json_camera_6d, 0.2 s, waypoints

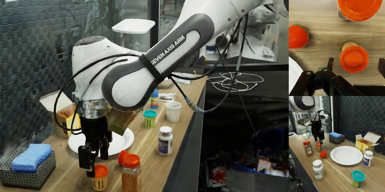R -123 189 823, 0 92 40, -31 38 -87, 73. Camera 569, 0 -92 -40
{"arm": {"position": [-0.123, 0.189, 0.823], "rotation": [0.952, 0.122, -0.280, -0.306, 0.381, -0.873], "gripper": 0.073}}

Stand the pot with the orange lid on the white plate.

{"arm": {"position": [-0.123, 0.202, 0.830], "rotation": [0.953, 0.119, -0.279, -0.304, 0.380, -0.874], "gripper": 0.072}}
